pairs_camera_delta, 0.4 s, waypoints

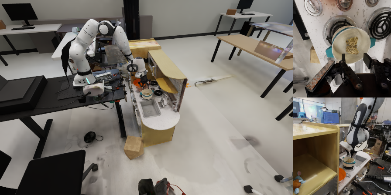R -7 -101 1413, 20 80 57, 97 -23 -2, 49. Camera 999, 0 -74 -67

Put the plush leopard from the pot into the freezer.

position x=+25 y=+70 z=+52 rotation rx=-0.7 ry=-8.4 rz=-4.0 grip=+1
